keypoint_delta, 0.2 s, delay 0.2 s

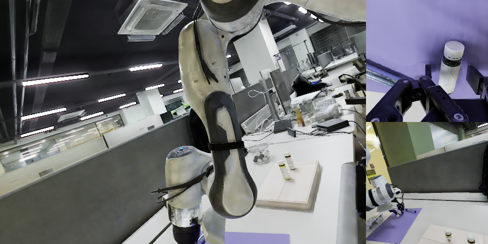R -151 407 474, -32 94 11, -32 0 -95, 48. Camera 425, -2 5 100, 92 39 0

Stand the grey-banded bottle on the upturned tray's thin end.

R500500499486499459513499543
